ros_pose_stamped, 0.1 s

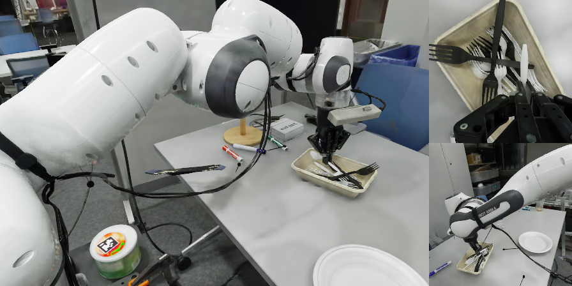R 756 132 81, -5 -12 -99, -97 26 2, 8. Camera 100 -328 572, 44 75 -49, 85 -53 -6
pose: {position: {x: 0.7558, y: 0.1316, z: 0.0813}, orientation: {x: 0.608, y: -0.791, z: 0.030, w: 0.057}}
gripper: {position: 0.0078}

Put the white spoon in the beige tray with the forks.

pose: {position: {x: 0.7691, y: 0.1279, z: 0.0597}, orientation: {x: 0.606, y: -0.791, z: 0.053, w: 0.069}}
gripper: {position: 0.0000}
